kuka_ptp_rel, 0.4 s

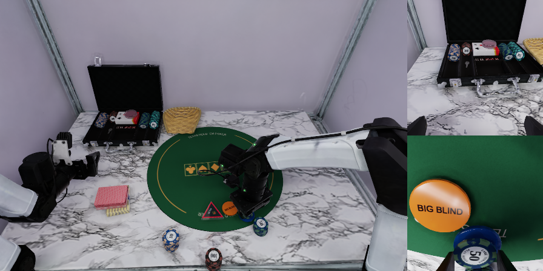R joints 51 108 71 -55 0 17, 206 -142 25, -1 0 -100, 55 -83 0, 39. L joints 0 89 12 63 4 -1, 365 388 96, 97 -7 -23, -6 -100 3, 95. Camera -160 -6 637, 76 0 -65, 0 -100 1

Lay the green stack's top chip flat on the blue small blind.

R: PTP_REL {A1 -0.01, A2 0.17, A3 0.25, A4 -0.13, A5 0.00, A6 -0.02}
R: GRIP(36.5)
